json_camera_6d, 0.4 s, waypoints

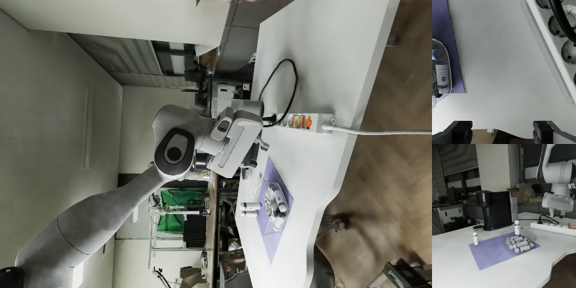R 116 32 576, 92 37 11, 37 -76 -53, 52. Camera 315, -99 -4 -11
{"arm": {"position": [0.116, 0.032, 0.576], "rotation": [0.115, -0.528, 0.842, 0.370, -0.764, -0.529], "gripper": 0.052}}

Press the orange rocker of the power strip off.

{"arm": {"position": [0.146, 0.011, 0.517], "rotation": [-0.212, -0.364, 0.907, 0.243, -0.919, -0.312], "gripper": 0.049}}
